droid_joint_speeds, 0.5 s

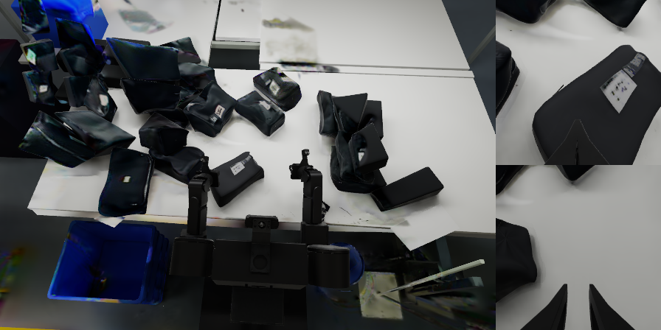R joints -17 3 0 -99 -26 2 75, 495 -145 117, 62 39 -68, 21 -92 -34, 19. L joints 8 -9 2 117 25 4 -77, 432 208 153, 72 -26 -65, -13 -96 24, 0. Camera -149 20 1331, 47 3 -88, 6 -100 -1

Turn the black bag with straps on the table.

[-0.43, -0.01, 0.15, 0.63, -0.50, -0.10, 0.29, 0.80, 0.04, -0.32, -0.22, -0.07, 0.36, -0.29, 0.07, 1.00]
